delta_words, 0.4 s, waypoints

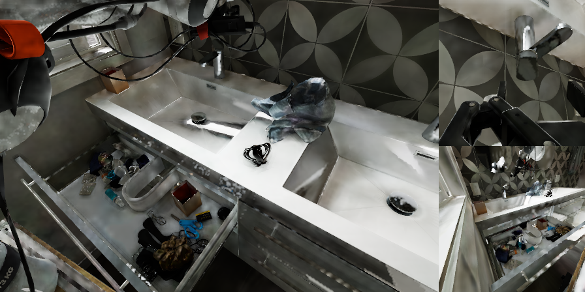R -21 220 754, 3 72 69, -100 1 4, 67. Camera 446, -4 70 71, 100 6 0

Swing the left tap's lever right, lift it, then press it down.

R right 5 down 3 near 9 tipnear 1 cw 2 close 1
